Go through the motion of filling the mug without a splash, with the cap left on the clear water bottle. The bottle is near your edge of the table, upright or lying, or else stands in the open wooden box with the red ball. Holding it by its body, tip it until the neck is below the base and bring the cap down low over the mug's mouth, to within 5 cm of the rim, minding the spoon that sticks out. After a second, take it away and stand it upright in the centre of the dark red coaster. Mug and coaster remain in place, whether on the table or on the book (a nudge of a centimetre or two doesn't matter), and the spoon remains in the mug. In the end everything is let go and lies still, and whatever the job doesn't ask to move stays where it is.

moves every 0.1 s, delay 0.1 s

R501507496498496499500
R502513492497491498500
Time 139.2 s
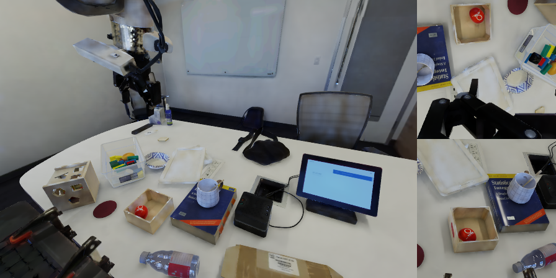C527 R446537372478596520416471546090e384430278

R504524485494484497500
R505533479492479496500
R506538475491475496500
R507541473490474495500
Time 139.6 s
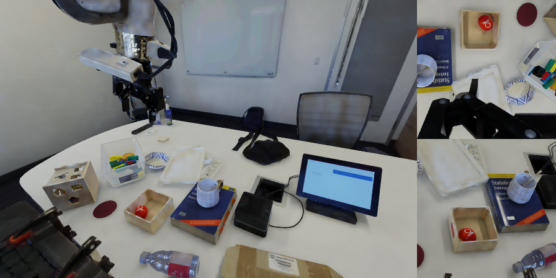C527 R447543369479597512409476535090e386430281

R508541473490474495500
R509541473491474495500
R509541475492473495500
R510542475492473494500
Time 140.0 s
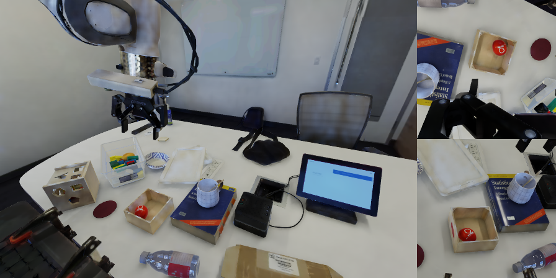C527 R448555360481598496403482513090e389431287

R510542475492473494500
R509542475492473494500
R508541476492473494500
R507541477493473494500
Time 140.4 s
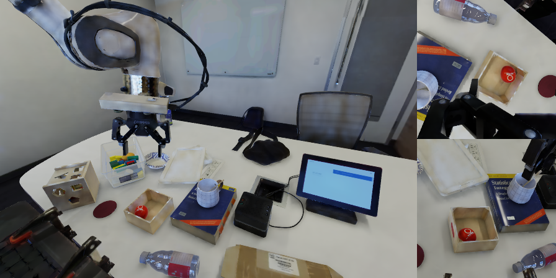C527 R451567352489598482401487489090e392432293

R507541478493473495500
R506541478493473495500
R506540478492473495500
R506539479492473495500
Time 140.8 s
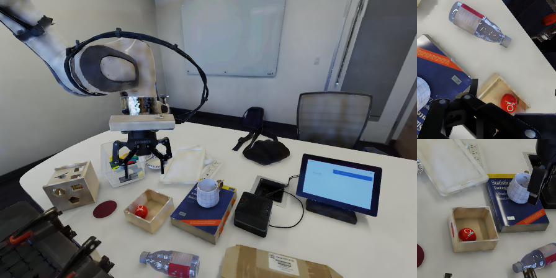C527 R453579344500596472407490465090e395434299

R506538480492473495500
R506538481493473496500
R507537482493473496500
R507536482493474496500
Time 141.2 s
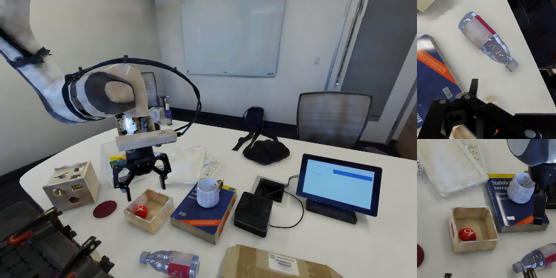C527 R455589338512593465417490445090e398437305

R507534483492475495500
R506534485492475495500
R505532487493476495500
R505531488493476495500
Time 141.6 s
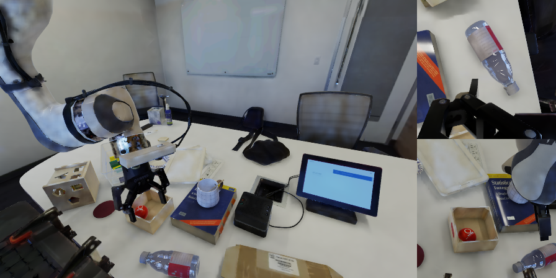C527 R458600331528588462437486423090e401442315

R505529489493476495500
R505526491493478496500
R505520496495483497500
R507516499496485497500
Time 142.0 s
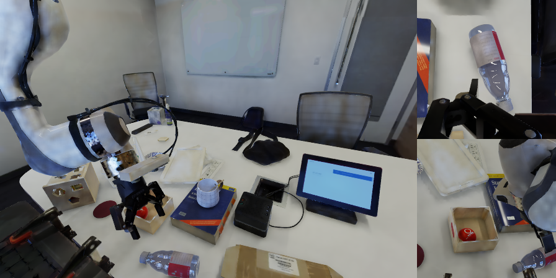C527 R459607327539584462455482413090e402447323

R508513502497486497500
R508512502497487497500
R506511502497489497500
R506511502497488497500
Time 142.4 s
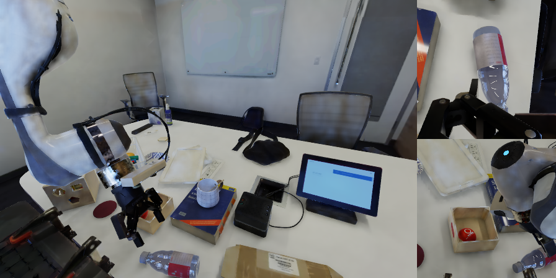C527 R460612325548580464469477408090e402451330

R506511502497487497500
R506510502497487497500
R505507502498491498500
R504504503499495498500
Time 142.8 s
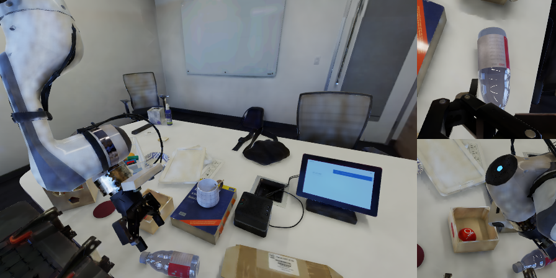C527 R461614325553578467479474406090e401455334

R504501504
R504499504
R504498503
R503498503
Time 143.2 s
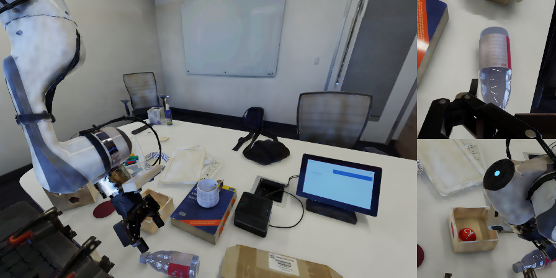C527 R461615325555577468483473405090e400456336

R502499502
hold
hold
hold
